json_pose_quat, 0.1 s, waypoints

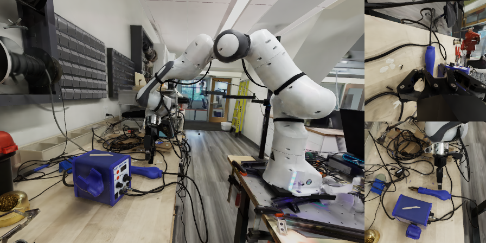R 568 -41 61, -10 69 -71, 8 72 69, 50. Camera 417 566 361, 2 -98 -19, -100 -3 5
{"arm": {"position": [0.568, -0.041, 0.061], "rotation": [0.062, -0.019, -0.926, -0.373], "gripper": 0.050}}

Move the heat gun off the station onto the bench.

{"arm": {"position": [0.553, -0.056, 0.105], "rotation": [0.055, -0.019, -0.960, -0.275]}}
